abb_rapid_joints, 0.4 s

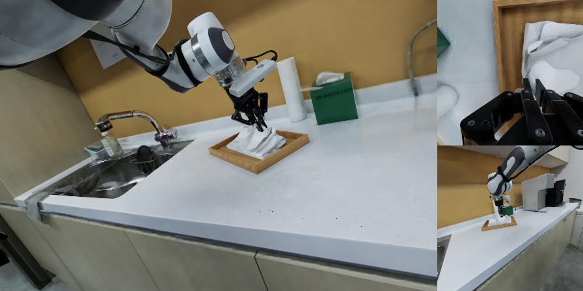R joints 12 54 1 -63 -12 126 -39, 802 151 67, 20 -12 -97, -82 52 -23, 9. Camera 162 -199 294, 73 61 -31, 51 -79 -34
MoveAbsJ [12.4,53.5,1.0,-62.9,-11.8,126.0,-39.1], vmax, fine, tool0;
g_MoveTo 8.6;

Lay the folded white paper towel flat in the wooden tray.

MoveAbsJ [11.8,57.4,1.5,-58.1,-11.7,124.8,-41.3], vmax, fine, tool0;
g_MoveTo 0.2;
